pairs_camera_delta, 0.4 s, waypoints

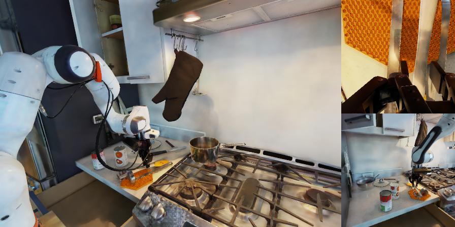R -139 293 956, 7 97 24, -62 -15 77, 32. Camera 563, -8 -97 -25

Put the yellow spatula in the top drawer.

position x=+8 y=+21 z=+18 rotation rx=+0.4 ry=-0.1 rz=-0.6 grip=-1
